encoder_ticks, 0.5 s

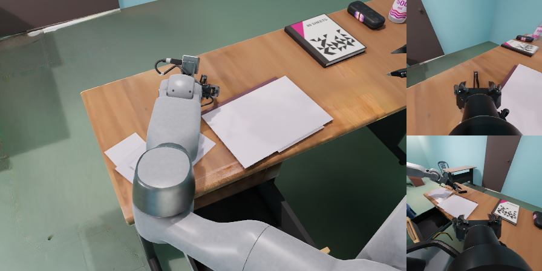R joints -132 51 110 122 49 -33 -51, 303 -456 195, 76 29 -58, 37 -93 3, 88. L joints -21 -79 74 -56 -85 21 11, 705 -151 32, 42 -64 -64, -83 -56 0, 84. Camera 104 418 846, 44 -43 -79, -69 -72 0
549,2634,3302,3435,2611,1671,1465,88,1810,1149,2895,1412,1079,2286,2172,84

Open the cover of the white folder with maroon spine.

549,2634,3302,3435,2611,1671,1465,88,1752,1230,2929,1223,1171,2255,2098,88
